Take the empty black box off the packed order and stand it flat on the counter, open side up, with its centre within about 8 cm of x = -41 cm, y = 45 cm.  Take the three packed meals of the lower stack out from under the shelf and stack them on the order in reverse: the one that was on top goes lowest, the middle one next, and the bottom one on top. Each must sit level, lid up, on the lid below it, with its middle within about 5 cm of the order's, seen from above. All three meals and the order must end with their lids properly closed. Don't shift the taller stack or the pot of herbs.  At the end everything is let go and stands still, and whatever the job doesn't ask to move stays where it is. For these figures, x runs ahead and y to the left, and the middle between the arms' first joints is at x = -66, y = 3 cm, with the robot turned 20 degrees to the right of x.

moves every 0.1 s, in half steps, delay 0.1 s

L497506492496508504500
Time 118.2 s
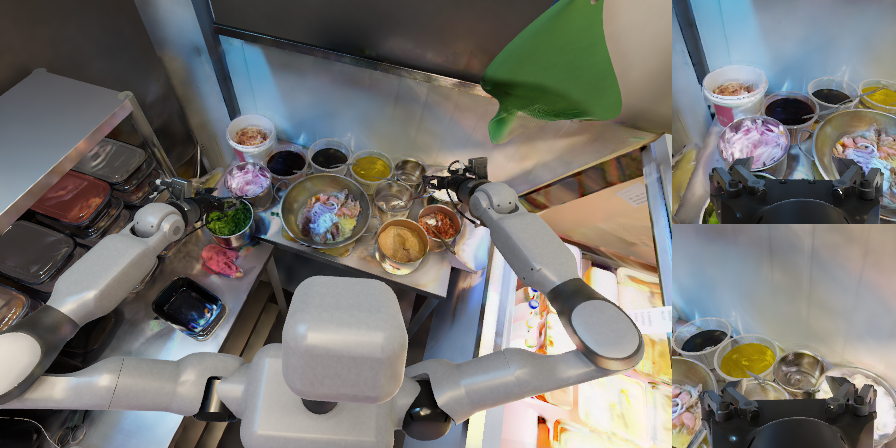C557 R582708434481558579597501522088e619650287 L426712414528560575594497467088e371651274

L493512485491516509500
L484516481489522513500e532452501
L482522474485526515500e544436506
L472528474482526519500
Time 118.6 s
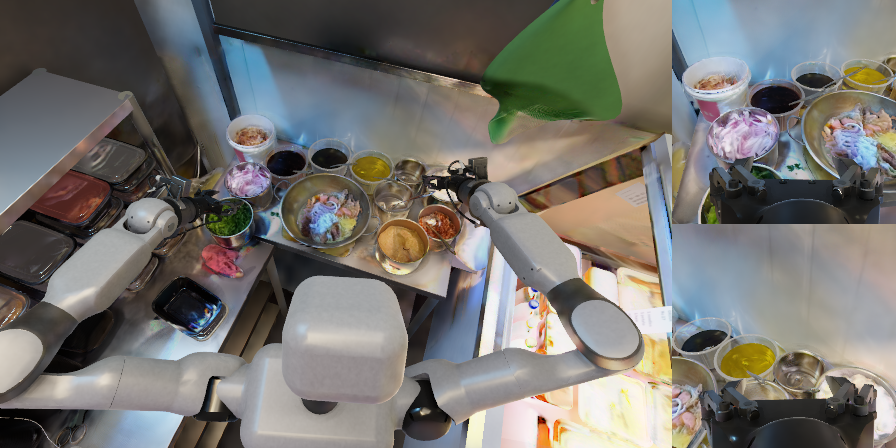C557 R582708434481558579597501522088e619650287 L425715409535569563586502450088e375645276

L474528474482528519500
L478526474485528517500e546448528
L480522474485528517500e556440533
L474528472482528521500
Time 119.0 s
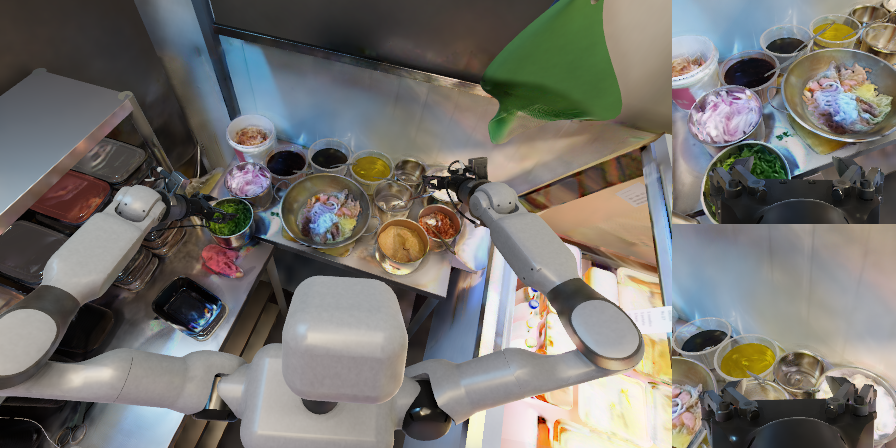C557 R582708434481558579597501522088e619650287 L422719403538579548575505434088e382637280

L476528474482528519500
L482524474485528517500
L482522474485528517500e533478541
L484524475485530517490e535478543
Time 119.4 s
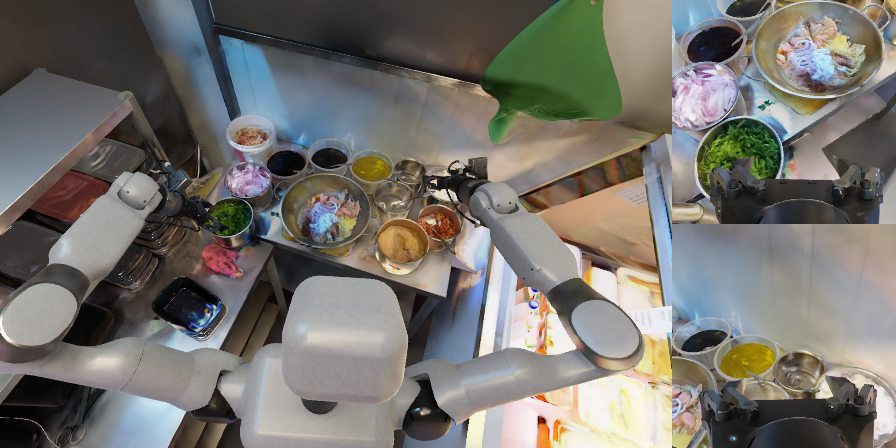C557 R582708434481558579597501522088e619650287 L419725397536588530558504419088e388632287

L482524474485530517490
L482526472485530517486
L482524474484530519492
L484524473482530519489
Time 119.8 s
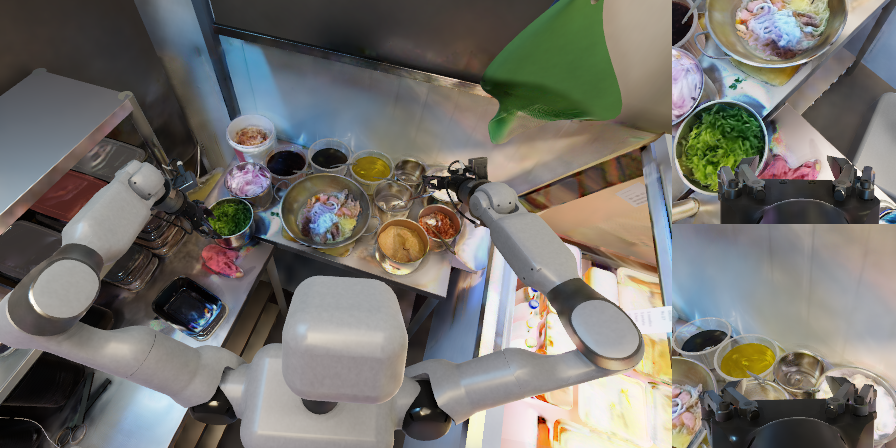C557 R582708434481558579597501522088e619650287 L415730391529595512538501407073e394629295

L486524473483530517493
L486524473485530517489
L484524473485530517492
L486524471483530517488
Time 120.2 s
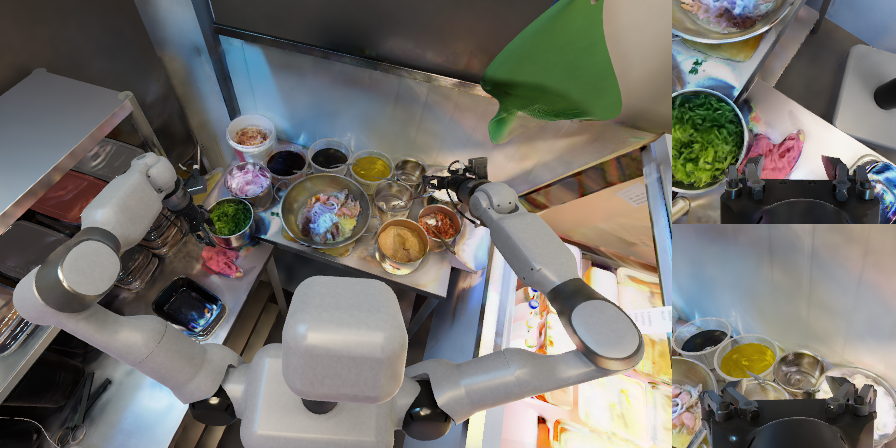C557 R582708434481558579597501522088e619650287 L412735384518598496517493402061e400628303

L486524471483530517492
L486524471483532517489e547490540
L486524471483530517492e553490538
L480524470482530519489
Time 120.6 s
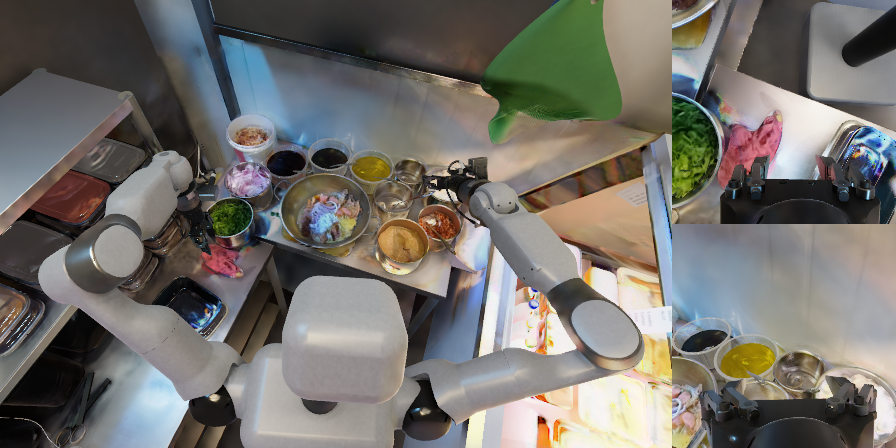C557 R582708434481558579597501522088e619650287 L410739379503598482496482402048e407627311

L481526466482530519492
L487528467483530517489
L489526465483532517493e556494533
L487526465483532517495e562494531
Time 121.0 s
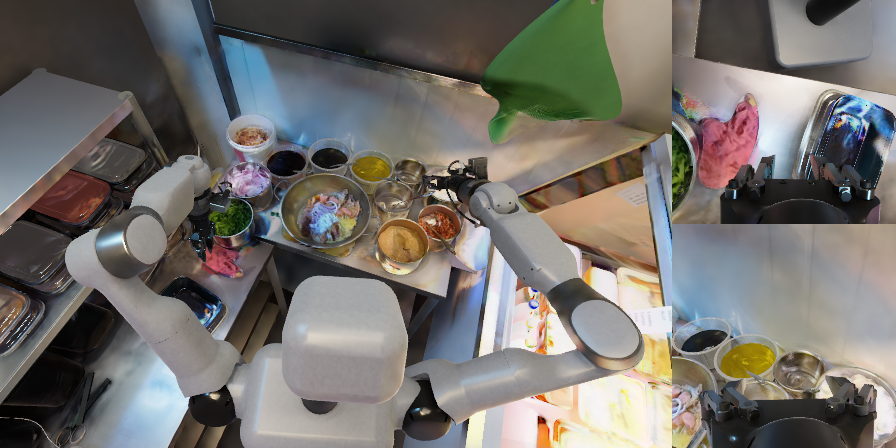C557 R582708434481558579597501522088e619650287 L406745372483594471475468409036e417626317

L483526466482530519500
L483528466483528517500
L488526471485526515500
L494522477487520511500
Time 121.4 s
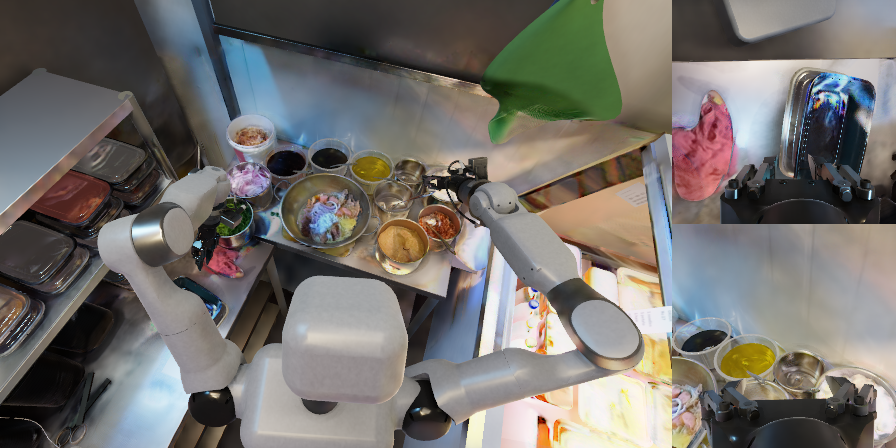C557 R582708434481558579597501522088e619650287 L402749367468589466465456418035e424626322

L495518484491514507500
L493516487494512505500
L495514488494510505500
L497514490494510503500
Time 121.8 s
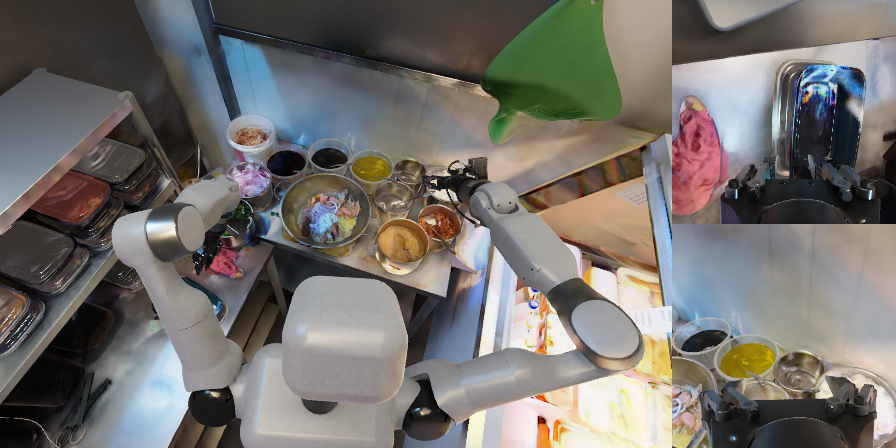C557 R582708434481558579597501522088e619650287 L401752364461585465460450423035e427627324

L495512490494510503500e493508507
L495512490494510505500e489508507
L497512490496506504500
L501508492
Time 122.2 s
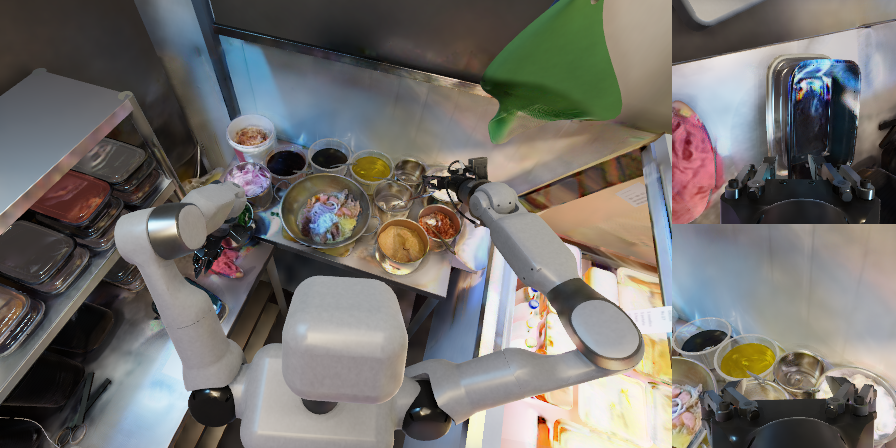C557 R582708434481558579597501522088e619650287 L400754363456583465457446428035e427628326

L500504496
L500502500
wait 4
L493518493
L483536487
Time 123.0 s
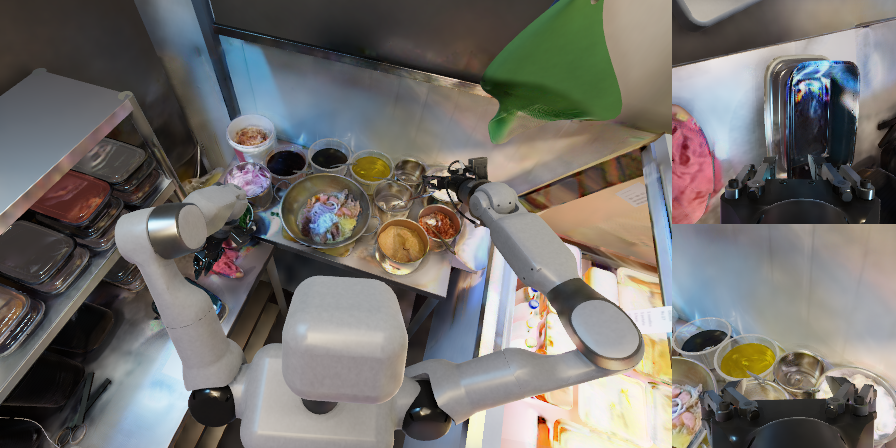C557 R582708434481558579597501522088e619650287 L400755363456583466456447427035e426629327

L478546474
L476546472
L480536476
L484526481e471514506
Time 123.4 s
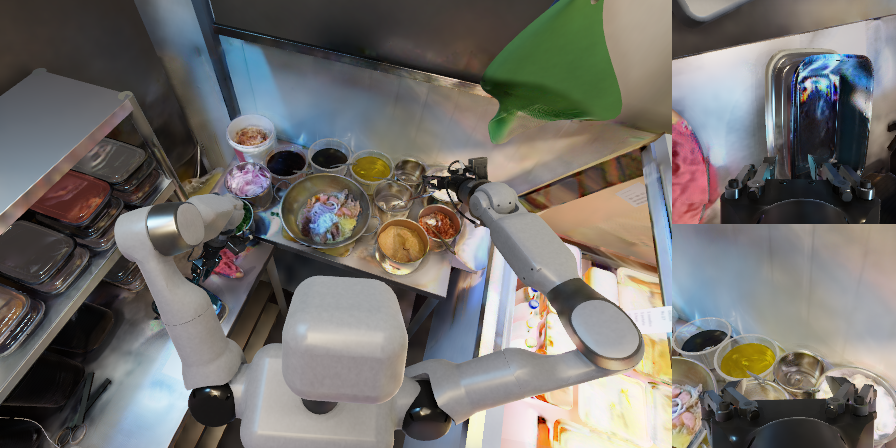C557 R582708434481558579597501522088e619650287 L395764358456583465457446428035e423631329

L489518487e474512502
L497514490
L498506494498500500465
L500502496500500500465
